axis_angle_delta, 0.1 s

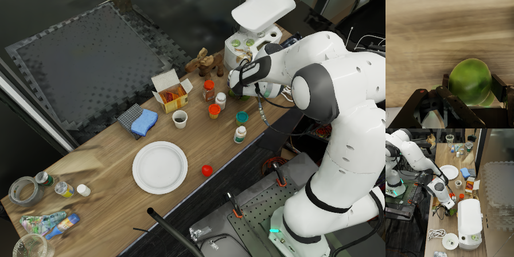R 545 -165 32, 20 3 -98, -10 99 1, 57. Camera 55 379 1046, 40 -23 -89, -50 -87 -1

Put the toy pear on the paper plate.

position: -2.0 0.8 3.3; gripper: 1.7
